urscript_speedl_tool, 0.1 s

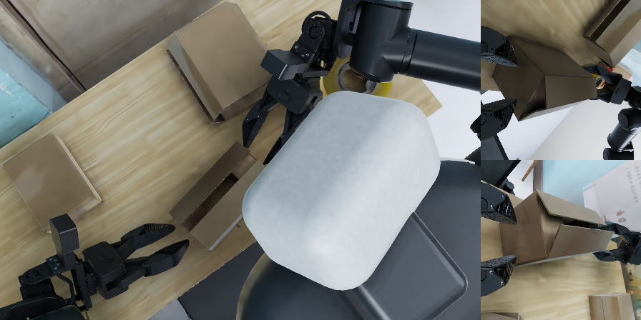R 32 1092 199, -46 56 -69, -70 26 67, 45. L -112 1071 43, 82 40 42, 58 -61 -54, 45. Camera 1159, 0 99 17, 100 0 0

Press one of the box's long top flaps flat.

speedl(in_tool([-0.001, -0.026, -0.003, 0.12, 0.00, 0.06]), a=5) # right
rq_move(135) # right
speedl(in_tool([0.197, 0.161, -0.094, 0.66, -0.17, 1.06]), a=5) # left
rq_move(133) # left
